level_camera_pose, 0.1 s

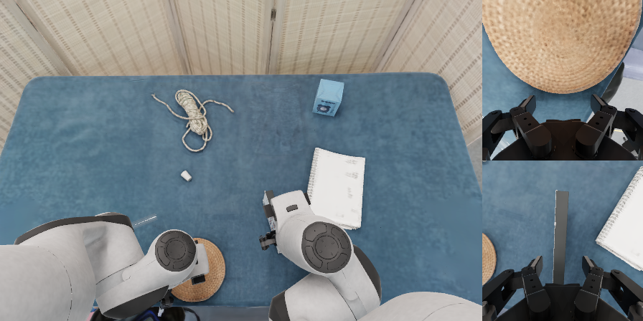R 94 774 145, -6 97 24, 96 -2 30, 62. L -214 851 46, -31 95 -8, 25 0 -97, 84. Camera 867, -1 92 40, 100 1 0
R524693286494597524596498530062 L447713261469595492525500403084

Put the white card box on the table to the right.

R521695288492597524595500531062 L447713261469595492525500403085
